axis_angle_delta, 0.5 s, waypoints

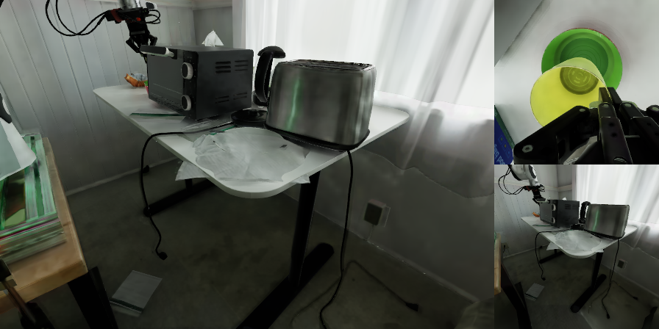R 494 464 146, 9 -9 -99, -69 71 -12, 4. Camera 117 -649 251, 56 67 -48, 77 -64 1

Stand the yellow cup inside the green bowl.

position: -0.2 -0.1 -0.7; rotation: -0.68 0.67 0.30 0.3; gripper: 0.0
